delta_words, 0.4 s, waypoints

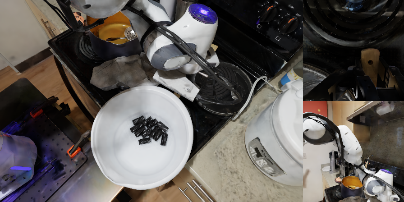R 102 647 366, -3 100 -4, -83 0 56, 27. Camera 660, 0 89 45, 100 0 0

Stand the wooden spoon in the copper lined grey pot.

R left 22 up 139 away 14 ccw 2 close 26
